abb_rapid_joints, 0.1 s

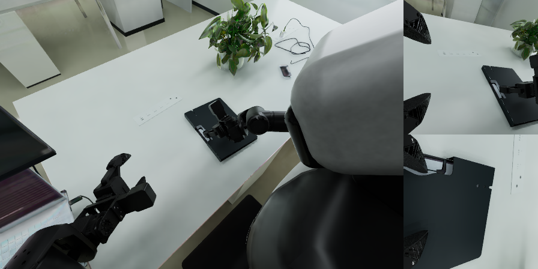R joints -19 -37 45 -97 -68 28 -57, 497 -241 24, 64 -22 -73, -13 -98 17, 92. L joints -82 85 -109 -128 6 7 -10, 438 170 239, 55 -61 -57, -68 6 -73, 80. Camera 115 178 798, 41 -37 -83, -67 -75 0
T_ROB_R: MoveAbsJ [-18.9,-37.1,44.9,-97.3,-68.4,28.2,-56.7], vmax, fine, tool0;
T_ROB_R: g_MoveTo 92.3;
T_ROB_L: MoveAbsJ [-82.1,85.3,-108.9,-128.5,6.4,6.9,-9.7], vmax, fine, tool0;
T_ROB_L: g_MoveTo 80.1;

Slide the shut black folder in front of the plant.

T_ROB_R: MoveAbsJ [-18.1,-39.4,44.3,-98.0,-68.5,27.9,-55.4], vmax, fine, tool0;
T_ROB_R: g_MoveTo 92.0;
T_ROB_L: g_MoveTo 80.0;
